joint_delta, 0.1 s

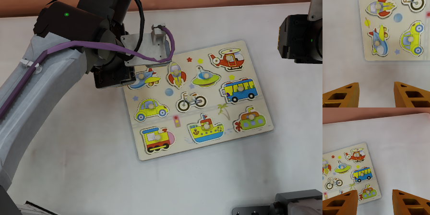R joints 3 70 81 -71 5 7, 276 -229 262, 50 -6 -87, -10 -99 1, 33. L joints -26 90 75 -58 4 58, 300 67 148, 23 -19 -95, -97 -11 -21, 32. Camera -5 15 810, 31 -2 -95, -6 -100 0

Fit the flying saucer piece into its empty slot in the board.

R500500500500500500501 L502498504502505500501
